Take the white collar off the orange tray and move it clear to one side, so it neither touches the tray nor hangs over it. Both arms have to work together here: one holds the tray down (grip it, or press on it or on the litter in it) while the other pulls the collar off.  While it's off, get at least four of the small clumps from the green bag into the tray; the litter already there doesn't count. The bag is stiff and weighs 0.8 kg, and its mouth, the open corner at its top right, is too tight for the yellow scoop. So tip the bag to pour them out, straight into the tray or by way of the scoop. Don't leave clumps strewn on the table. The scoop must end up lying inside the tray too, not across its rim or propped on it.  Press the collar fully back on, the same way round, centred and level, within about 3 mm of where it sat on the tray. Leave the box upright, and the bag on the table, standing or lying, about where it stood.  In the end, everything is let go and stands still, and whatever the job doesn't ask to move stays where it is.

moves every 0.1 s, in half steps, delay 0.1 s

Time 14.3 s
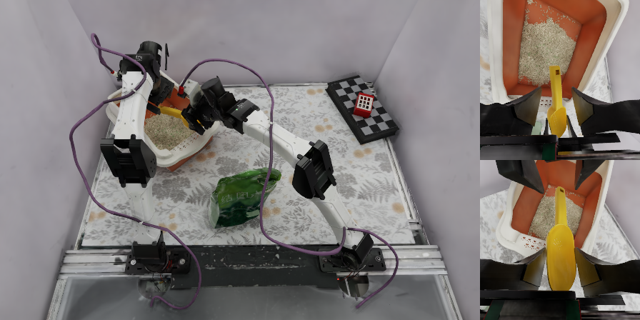C560 R454690402426551544546491588058 L427685414474588539543475587064

R480502519507504508490
R485498515507502508490
R489490511507502506490
R494484507505500507490
R499490503
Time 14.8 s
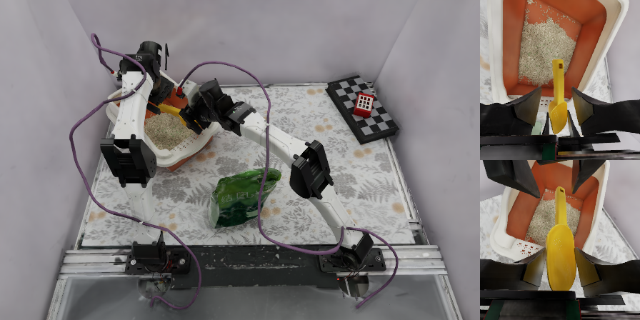C560 R452691405425548547548489587058 L427685414474588539543475587064

R502496499
R503500497
R505504496
R505504496
R505504496
R505504496
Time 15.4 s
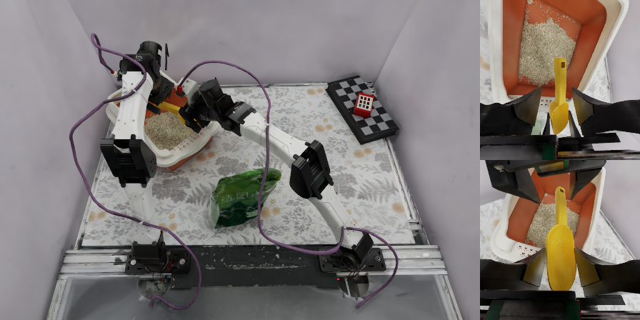C560 R451690405425546547548489587058 L427685414474588539543475587064

R505502496
R503500497
R503494497
R500492496
R501492497
R501492497 L497524508
R501492497 L497542514
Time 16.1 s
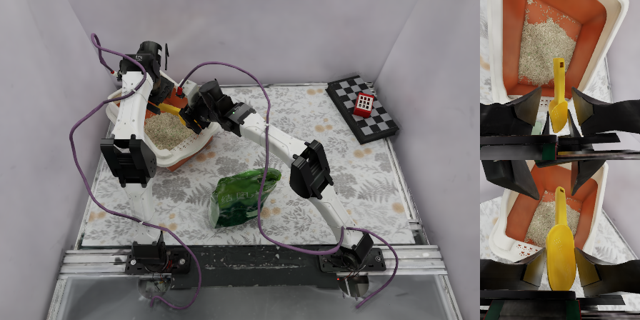C560 R452692405425548547548489587058 L427685414474588539543475587064

R501490497 L495546515
R499488498 L493542516
R499490498 L492530518
R499490498 L493532516
R499488498 L492530512
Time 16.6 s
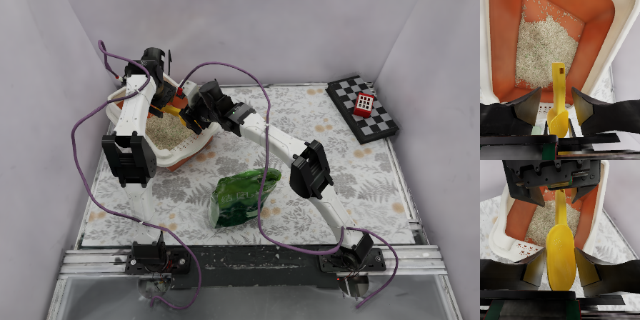C560 R452692405426548547548489587058 L427693416474589537543476587064

R500488500 L491524510
R500490500 L490520508
R500490500 L490520506
R500490500 L491520504
R500494500 L491520504
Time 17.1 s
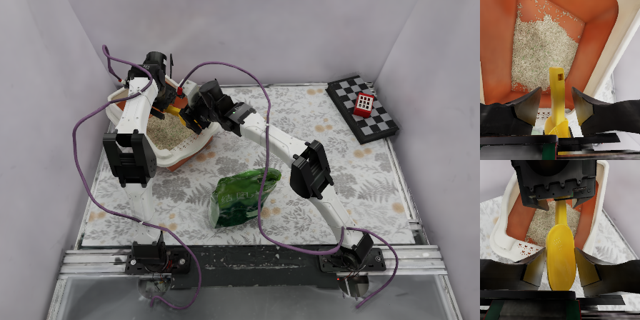C560 R452691404425547546548489587058 L427697418474588539543475587064

L492516501
L491508499
L492508497
L491508495
L491508495498502501460
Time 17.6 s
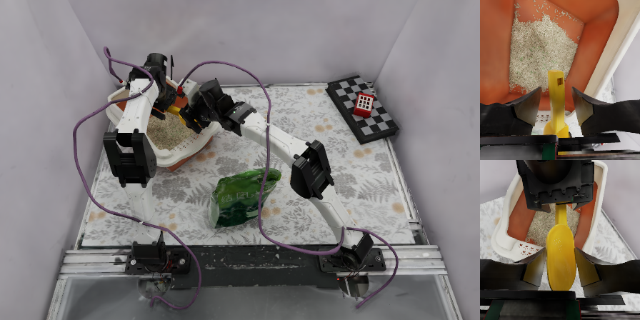C560 R452691404425547547548489587058 L427698419474588539543474586064

L491508495498502501460
L494504496498502501460
L494498496500500500474
L492496497501500502475
L494496496501500502475
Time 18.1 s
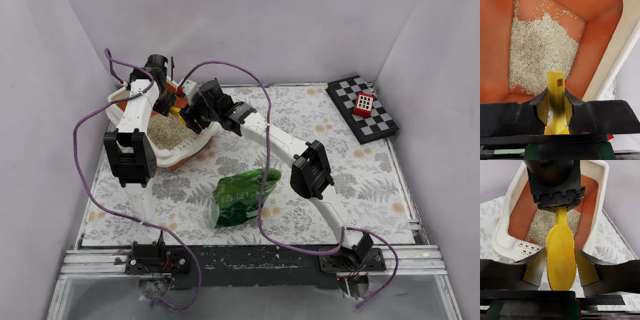C560 R452691404425548546547490588058 L427700418475589538544475586026

R497498503 L493494499
R497496503 L493492499
R497496503 L494492500
R497496503 L494492500
R497496503 L494492500
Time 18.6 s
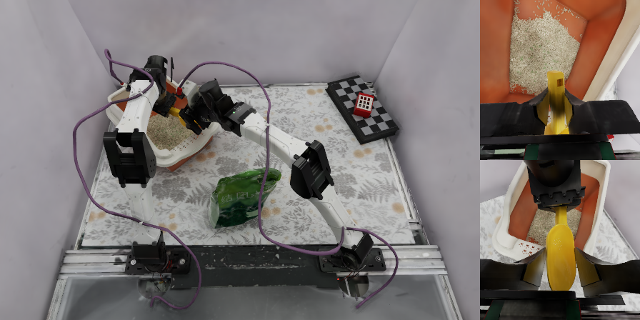C560 R452691403425548546547490588058 L427700418475589538544475586026

R500498504 L496494502
R500498504 L496496502
R502500504
R502500504
R502500504
hold
R502502504
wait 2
R501500502500502500521
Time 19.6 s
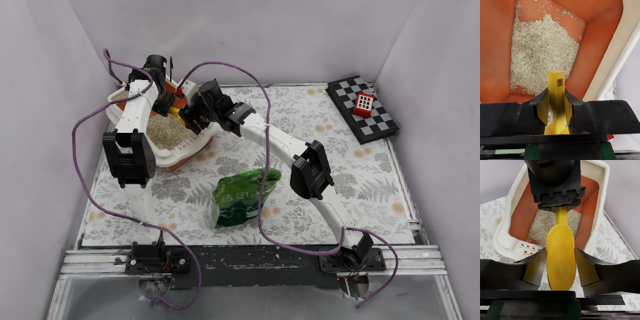C560 R451691403425547546547489588058 L426699418474588539544475586026

R501500502500502500521
R501500502499500498520
R503506501 L506500498
R519492488 L510500498
R536492477495500493500 L510500498500500494490
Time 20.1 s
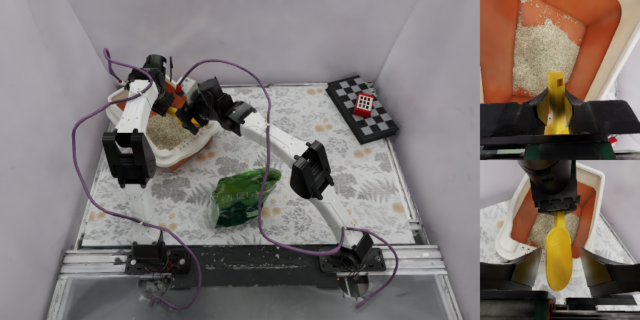C560 R450687404423543547547488587078 L425699418472588539545476586026

R553482465495502493500 L487506499497502497490
R560454462 L462510498496504500490
R543442484510506504500 L438522508494502502490
R525448507518510512500 L423534519495498504490
R513482516514510507500 L447534519
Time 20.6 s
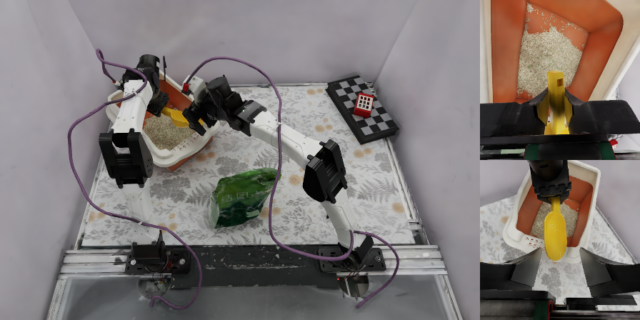C560 R458679400424542549549488586078 L416699418469587538544478587026

R502514532514512507477 L458550535499494503490
R494522544516512508477 L461560548503490503490
R493524542517512510483 L467554550505488502490
R488528550519512514500 L467558552507482506490
R485538558521514515500 L467554552507478508490
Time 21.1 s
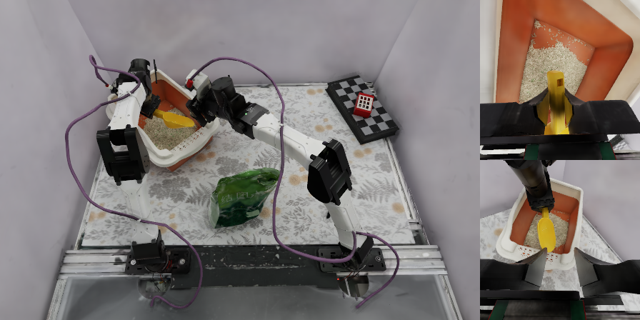C560 R458676405424530558556483581055 L409708422466587535540479589026

R485546563524516516500 L480556545505478511490
R486560566523516514500 L494562537500482511490
R491570558520516511500 L507570523494488502490
R496566547516514508500 L517572515491492495490
R498558538513512505500 L526566511492496490490
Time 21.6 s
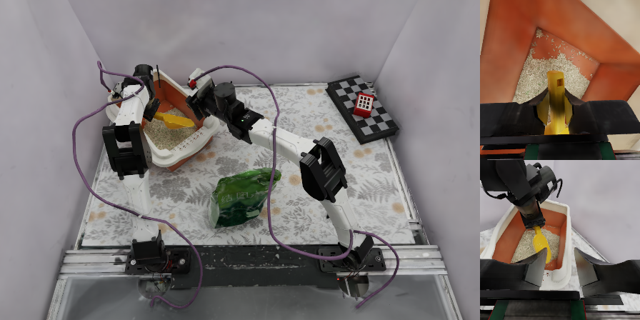C560 R455677415427511567565479573055 L406718426460586530532482593026

R499550529510508504500 L528558510493498488490
R500552522506506500500 L527542508495500489490
R501562519503506497500 L525538509495500489490
R501572519500506496500 L525538509498502490490
R499578518500506494500 L523542508496502491490
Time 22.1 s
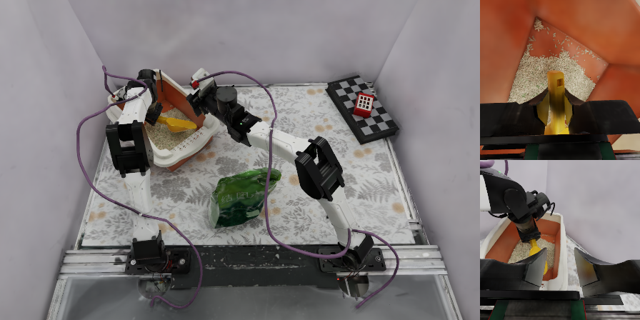C560 R455673418429499570569478569055 L407724427462588528530483594026

R501584517499506492500 L522546506496502491490
R501584517497506493500 L520552502494500490490
R502580516497506493500 L522556500494500490490
R501578517497506493500 L521560498492500490490
R502578514497504493500 L518554497492500490490
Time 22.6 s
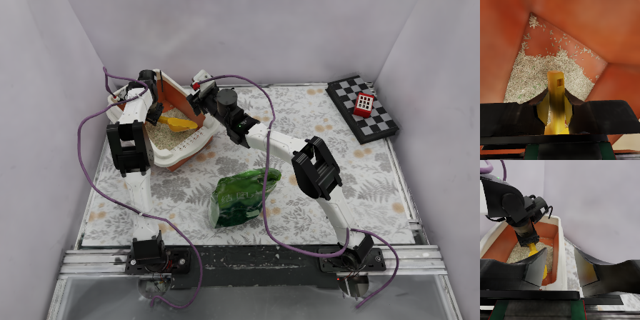C560 R455674420430494571571478567055 L408726428464589529530482594026

R501578513496504491500 L516546498493500492490
R502578510494502490500 L516542498493500492490
R501578508493502488500 L514538498495500493490
R501580508492502486500 L514536498495500493490
R500580506492502486500 L514536498495500493490
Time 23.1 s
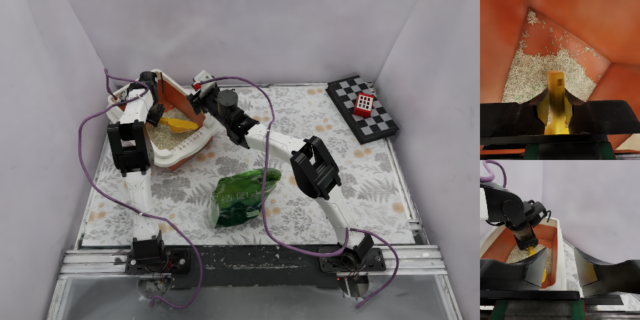C560 R455674420431492572571478566055 L408727428465589528529482594026

R500576506491502489500 L513534495493500494490
R502556504494502490500 L510526494494500496490
R501520502 L507512497
R503492501 L506500498
R502484499 L504496498
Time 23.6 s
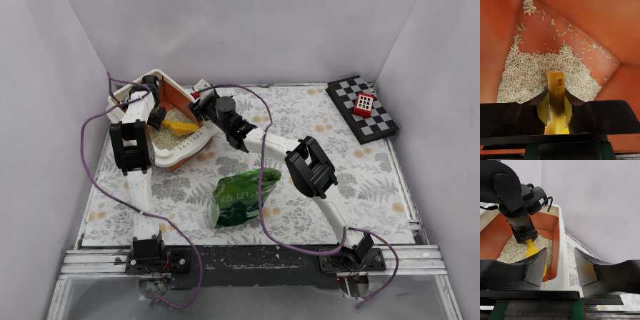C560 R455686421431500573571476567055 L409732427467591526528483594026

R500484500 L504496498
R499484498 L502496499
R499486498 L501496497
R499484498 L499496498
R500484500 L499496498
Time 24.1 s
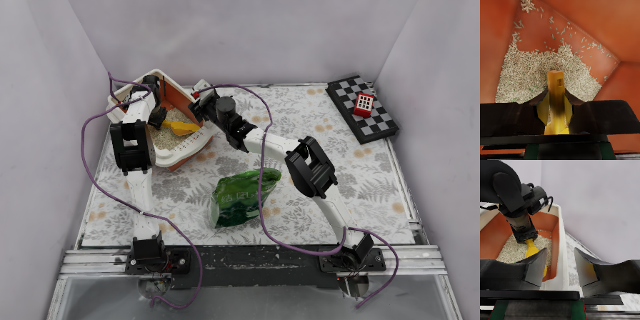C560 R455686421431500573571476567055 L410732428468591526529483594026

R499482498 L499496498
R499482498 L499496498
R499482498 L499496498
R499482498 L499496498
R500480500 L497496499
R500482500 L498496501
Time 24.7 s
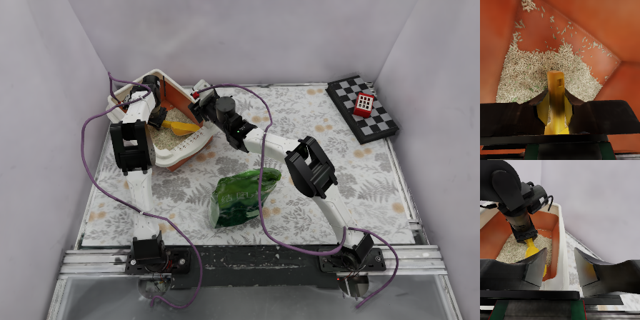C560 R455686421431501573570476567055 L410732427468591525529484594026

R500482500 L498496501
R499486498 L498496501
R499488498 L498496501
R499490498 L498496501
R501490497 L498496501501500502525
R501492497 L498496501501500502525
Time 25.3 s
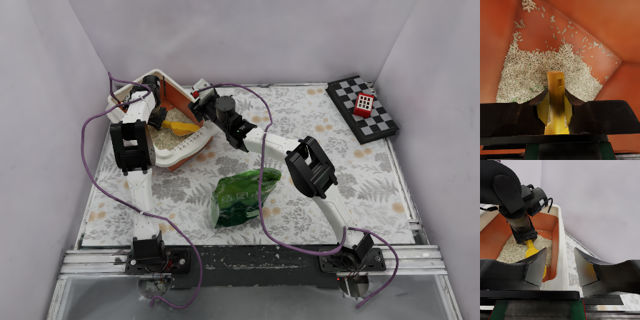C560 R455685421431500573571476567055 L410732427468591525529484594026

R502492499 L498496501501500502524
L498496501
L498468501
R500506500 L498438501
R500508500 L499410503502502504500
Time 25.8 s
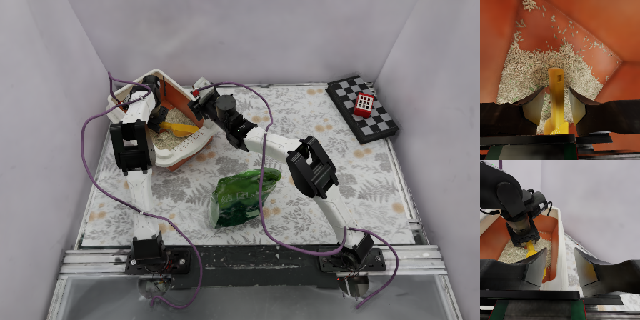C560 R455683421431499573571476566055 L410731426468592524529485595050

R500506500 L499394503504506505500
R496516506 L505414487496514512460
R493526514 L512434471490522517460
R488538524 L524450458481532521462
R485552532 L531450455478540520489
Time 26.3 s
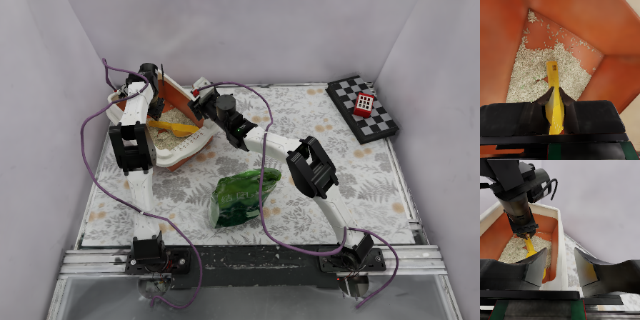C560 R455681422432497573571476566055 L412718426465590525536488592005

R481580538 L529464449474542515500
R479612539491500493500 L523482445468544511500
R478620537491500493500 L510504440465542504500
R479610532491498493500 L504524436462542496500
R483592527493498494500 L493544436464538487500
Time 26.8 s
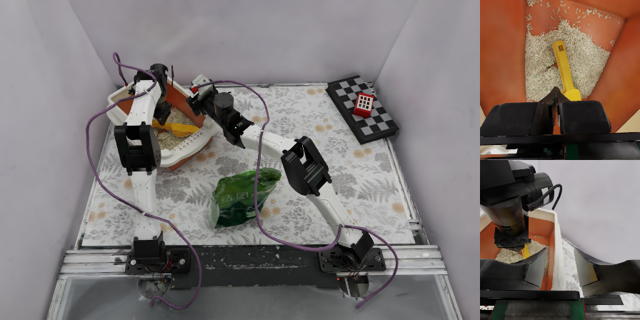C560 R453686428433495574572476565055 L417718417465592516558507581000

R487580521493498494500 L488558434462536477500
R488580518491498495500 L486558450473528476500
R487584516491498493500 L480552472485520478500
R487586512491498493500 L489552485494514485500
R490588508490496491500 L498546501500510489500
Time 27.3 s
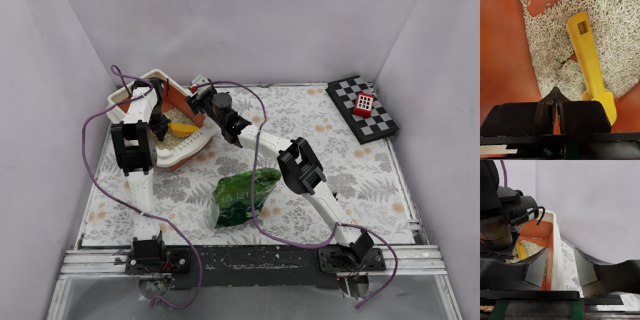C560 R451686431433492574573476564055 L414730406476597501570516570000

R492584506489496489500 L501544508505508491500
R493580505490496491500 L502538514506506493500
R493578505490496491460 L501532513507504495500
R493580503490496491460 L502526510505502496500
R493574503490498491460 L500526511504502494500
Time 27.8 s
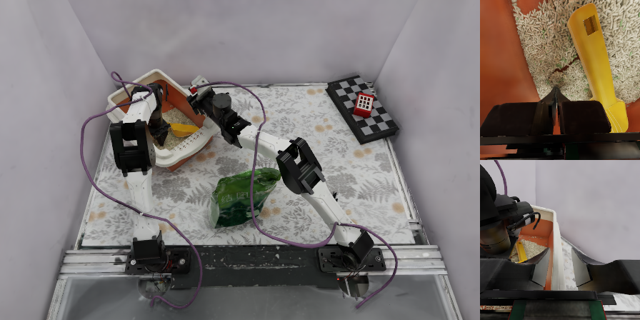C560 R451690431433495574573476564016 L414733406478597503572515568000

R494554502493498494483 L500526511502500495500
R498546501491500495490 L502528510
R500542500491500493500 L502526510
R503542501491502493500 L502526510
R503542501491502493500 L502526510
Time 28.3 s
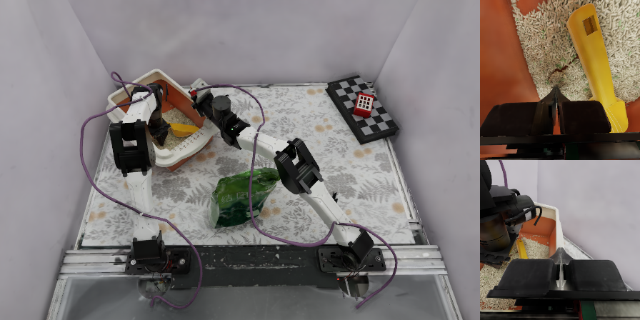C560 R450691431432494573572476565000 L414733406478597503572514568000

R503528501491502493500 L504526509
R502516499491502493500 L503526507
R502506499493500492500 L503526507
R502496499493500492500 L503526507
R502480499493500494500 L503524507
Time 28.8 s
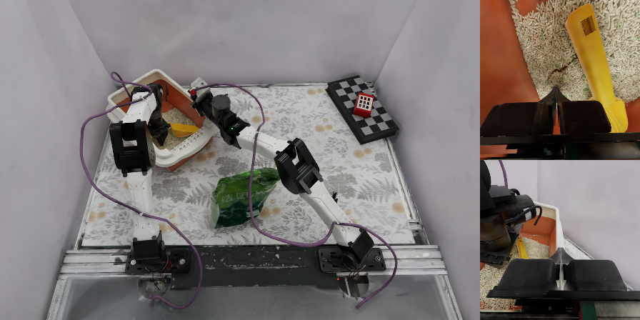C560 R450691432432495573572476566000 L414733406478597503572514567000

R504466498496500495500 L503524507
R504462498 L503526507
R504452498 L503526507
R504444498 L503524507
R504438498 L503524507
